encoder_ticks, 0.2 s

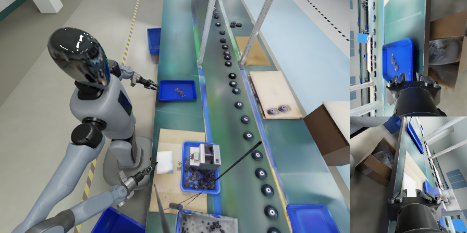R joints -142 13 43 119 -35 13 28, 238 -203 40, 60 67 -43, 57 1 82, 27. L joints 148 -57 -71 -120 40 -11 -3, 204 473 43, 79 1 -62, -62 -1 -79, 36. Camera 373 -483 1066, -1 54 -84, 100 1 0
429,2195,2536,3399,1649,2193,2370,27,3727,1398,1241,679,2497,1925,2019,36

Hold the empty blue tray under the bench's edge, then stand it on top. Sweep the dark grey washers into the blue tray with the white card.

310,2296,2664,3454,1638,2214,2291,60,3790,1353,1190,646,2491,1883,2005,60
